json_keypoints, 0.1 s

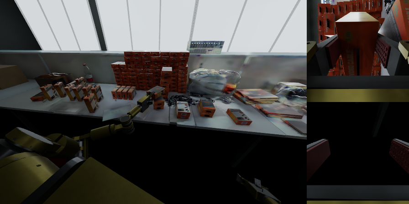R 560 -431 -223, 74 -2 -67, -2 -100 0, 83. L 716 339 176, 100 -7 0, 0 0 -100, 45. Base. Head 25 33. Camera 50 25 587, 76 36 -55, 42 -91 -1
{"right": {"points": [471.0, -429.1, -142.3, 561.2, -379.7, -222.7, 558.9, -482.7, -222.7]}, "left": {"points": [596.1, 347.7, 175.9, 715.7, 338.7, 143.0, 715.8, 338.7, 208.3]}, "base": [0.0, 0.0, 0.000], "head": [0.436, 0.574]}

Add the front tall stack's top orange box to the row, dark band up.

{"right": {"points": [470.8, -429.1, -142.5, 561.1, -379.7, -222.9, 558.7, -482.7, -222.9]}, "left": {"points": [597.2, 348.3, 176.5, 716.7, 339.5, 145.8, 717.0, 339.9, 206.0]}, "head": [0.435, 0.574]}
